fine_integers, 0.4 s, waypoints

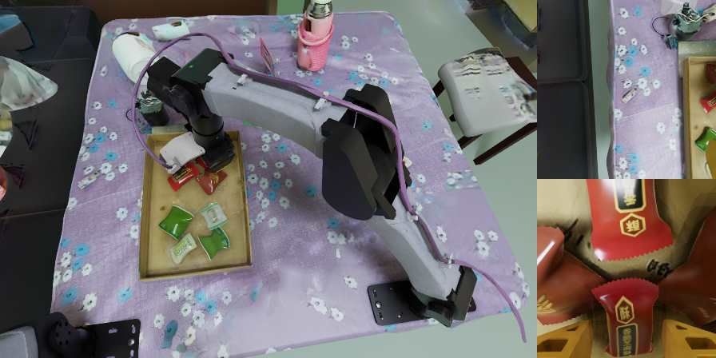R 340 70 31, 7 7 -99, 86 51 10, 36. L 275 347 319, 49 -1 -87, -2 -100 0, 93. Camera 29 12 559, 41 -10 -90, -13 -99 5
34037,7029,3076,15361,27051,1558,3587,27505,34734,31862,30285,-330,7987,9300

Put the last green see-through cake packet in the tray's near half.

34251,6628,6736,15285,26768,2777,3607,27487,34741,31880,30282,-322,7993,9300
